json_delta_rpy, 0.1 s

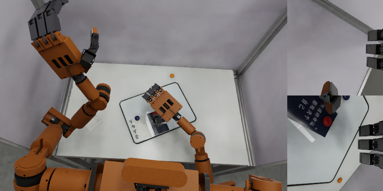R 445 -16 89, 9 -6 -99, -100 2 -9, 75, tips -130 -44 139, -176 -128 130, -154 -159 128, -130 -185 115. L 521 296 638, 90 -24 -37, 32 93 18, 100, tips -132 47 138, -192 158 118, -169 189 118, -140 213 106. Camera 1 30 1214, 42 2 -91, 10 -99 2

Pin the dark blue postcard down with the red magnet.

{"right": {"position": {"x": 0.7, "y": -0.1, "z": 5.4}, "grip": 0.64}, "left": {"grip": 0.82}}
